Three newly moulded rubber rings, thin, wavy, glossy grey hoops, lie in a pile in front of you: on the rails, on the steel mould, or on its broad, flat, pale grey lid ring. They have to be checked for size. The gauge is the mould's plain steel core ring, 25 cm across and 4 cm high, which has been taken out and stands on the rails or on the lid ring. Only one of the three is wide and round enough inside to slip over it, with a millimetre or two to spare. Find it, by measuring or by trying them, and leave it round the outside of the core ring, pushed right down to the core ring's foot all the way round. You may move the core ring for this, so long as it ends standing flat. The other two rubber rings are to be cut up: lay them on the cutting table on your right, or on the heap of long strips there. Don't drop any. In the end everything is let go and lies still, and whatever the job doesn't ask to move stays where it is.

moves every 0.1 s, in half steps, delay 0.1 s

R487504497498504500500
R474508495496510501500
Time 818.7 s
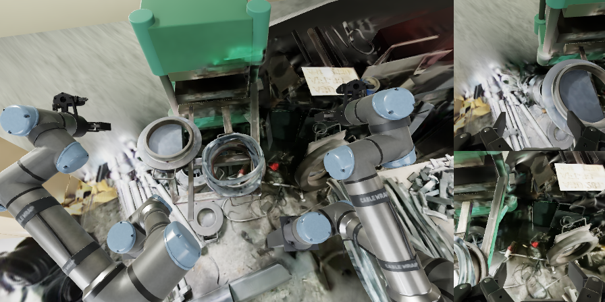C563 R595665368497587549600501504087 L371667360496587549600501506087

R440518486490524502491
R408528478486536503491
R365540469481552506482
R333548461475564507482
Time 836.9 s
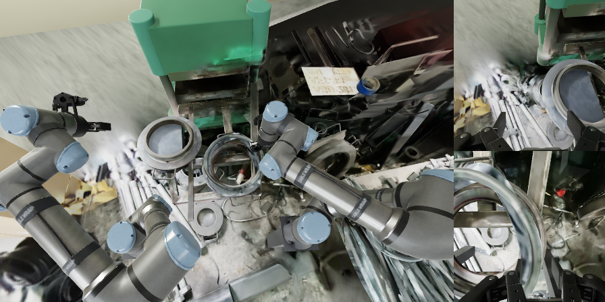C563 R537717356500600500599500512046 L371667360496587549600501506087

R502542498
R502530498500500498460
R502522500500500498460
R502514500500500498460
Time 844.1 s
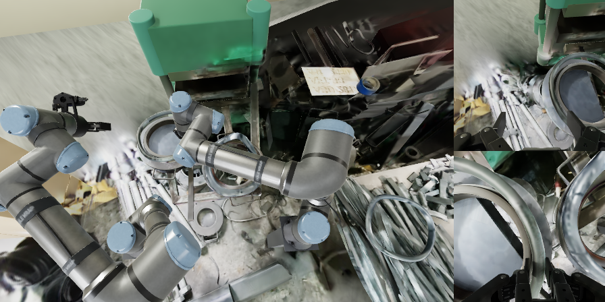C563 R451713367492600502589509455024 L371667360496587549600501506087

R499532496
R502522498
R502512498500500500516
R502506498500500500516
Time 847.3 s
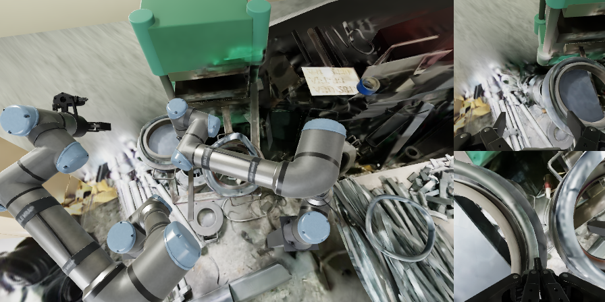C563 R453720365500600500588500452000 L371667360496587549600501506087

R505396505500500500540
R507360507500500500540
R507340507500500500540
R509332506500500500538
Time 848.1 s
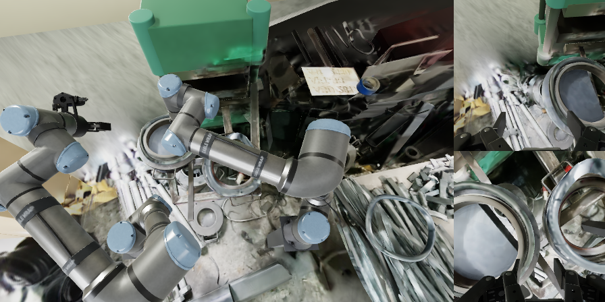C563 R454693366501600500588499452052 L371667360496587549600501506087

R504470501
R502482502
R502488500
R502490500
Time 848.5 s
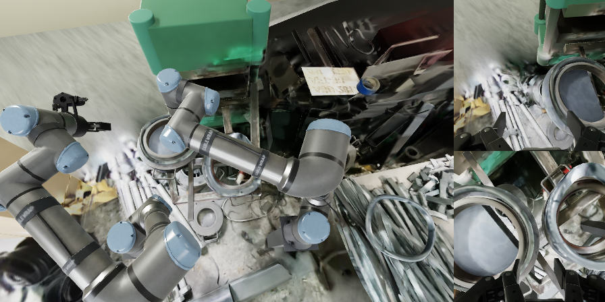C563 R454690366501600500588499452052 L371667360496587549600501506087

R502492500
R502494500
hold
hold
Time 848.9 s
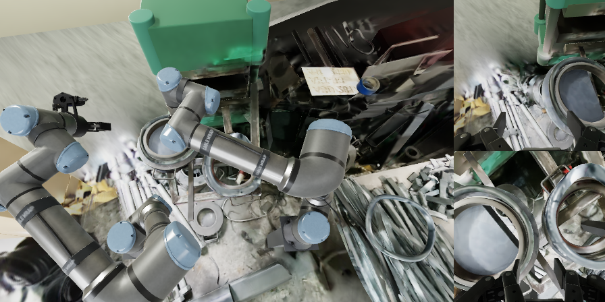C563 R454689366500600500588500452052 L371667360496587549600501506087

hold
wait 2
L506508507496500501494
L509516513492500500494
L521538532478502501476
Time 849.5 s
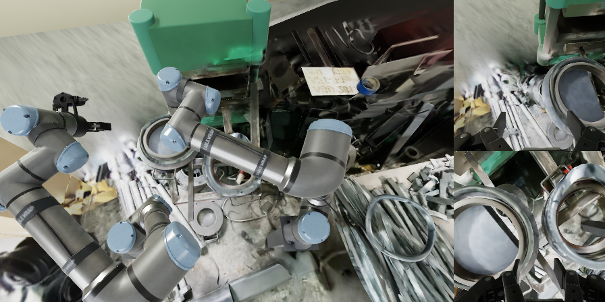C563 R454688366500600500588500452052 L371667360497587549600501506087

L532558548467502501476
L548586574451504502460
L562608593440506504460
L571622606429506504460
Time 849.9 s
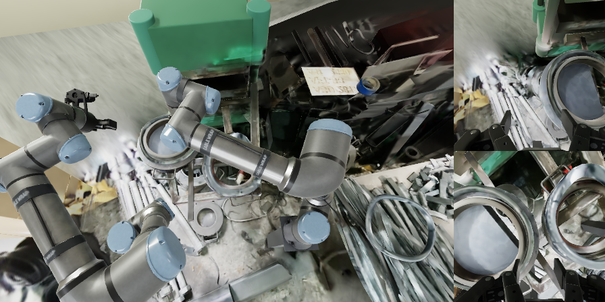C563 R454689366500600500588500452052 L375675366497594534600501504063

L578630613426506505460
L569628598434506505460
L558624582444506505460
L540618555462504504461
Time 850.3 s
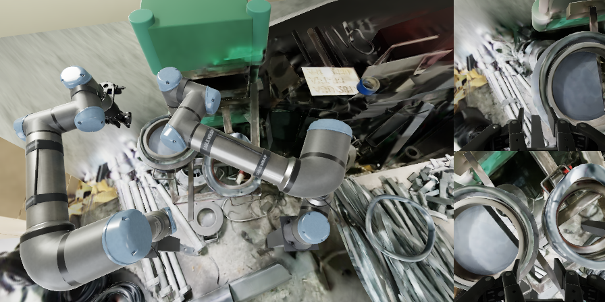C563 R454689366500600500588500452052 L382688378497600509600503501034

L523614532476502503470
L511596516488502502480
L504582507494500501489
L502556502
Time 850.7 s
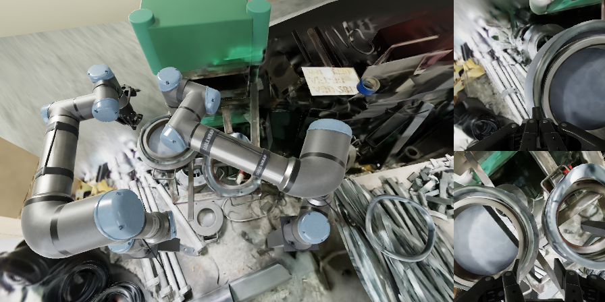C563 R454689366500600500588500452052 L386703383495600496600505500000

L500536500
L500520500
L500510500
L500506500
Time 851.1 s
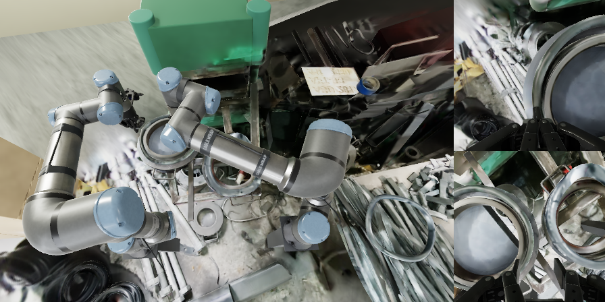C563 R454689366500600500588500452052 L386707383495600496600505500000

hold
hold
hold
hold
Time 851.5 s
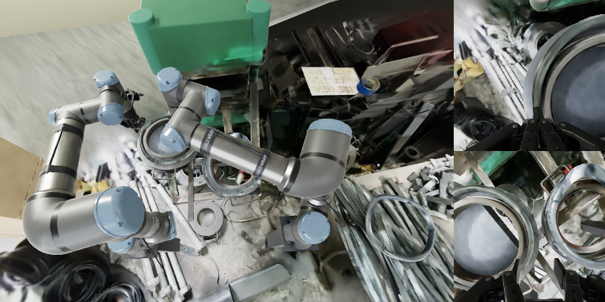C563 R454689366500600500588500452052 L386708383495600496600505500000

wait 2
L502506498
L502514498
L502518498
L502522498
L502524498
L501524496
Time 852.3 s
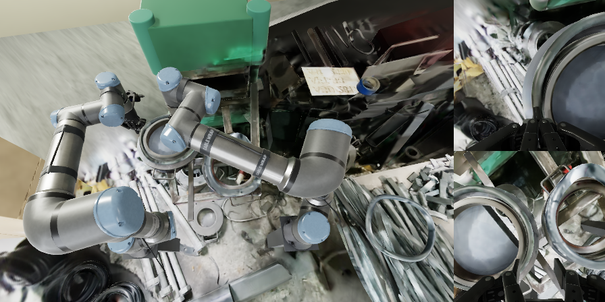C563 R454689366500600500588500452052 L386710383495600496600505500000

L502520498
L502520498
L502518498
L502518498
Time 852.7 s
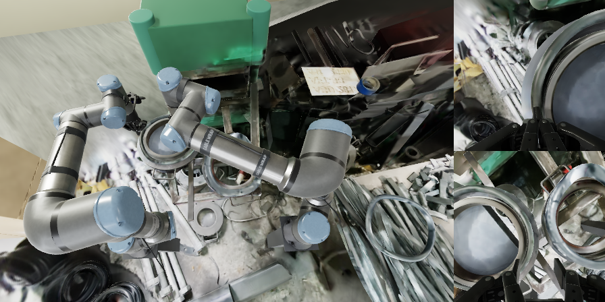C563 R454689366500600500588500452052 L386712382495600496600505500000

L502516498
L502516498
L502512498
L500510498
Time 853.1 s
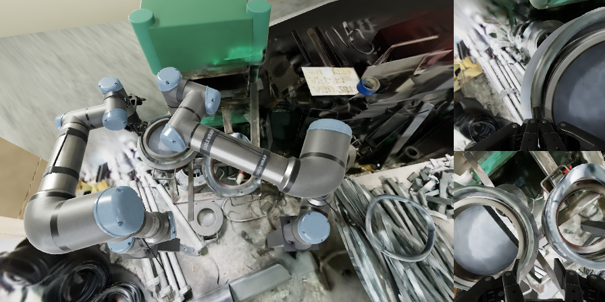C563 R454689366500600500588500452052 L387714382495600496600505500000

L500510498
L498510498
L498510498
L498508498
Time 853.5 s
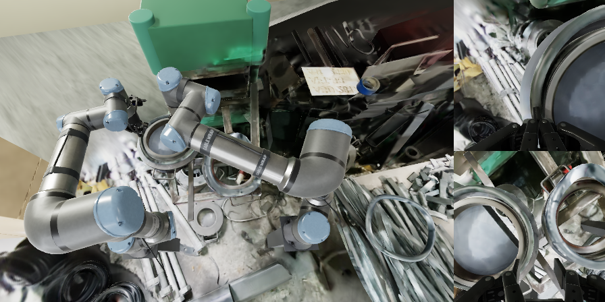C563 R454689366500600500588500452052 L387715382495600496600505500000

L496508499
L496508499
L496508499
L496508499
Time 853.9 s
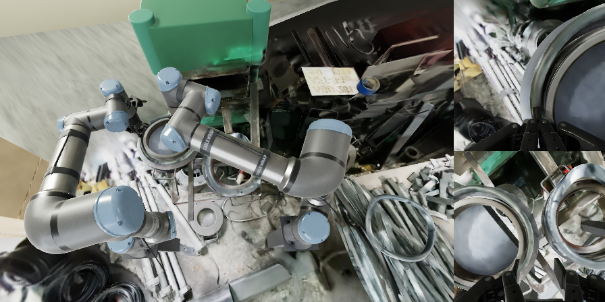C563 R454689366500600500588500452052 L387716382495600496600505500000

L496508499
L496506499
L496506499
L496506499
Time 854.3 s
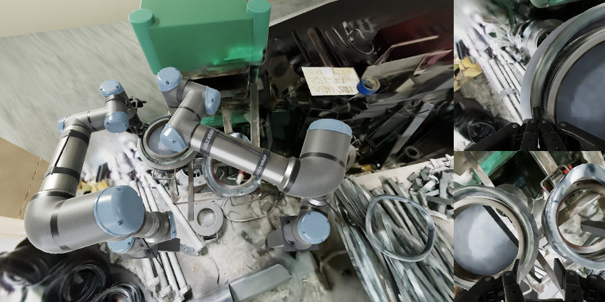C563 R454689366500600500588500452052 L386717381495600496600505500000

L496506499
L498506498
L498506498
L498504500
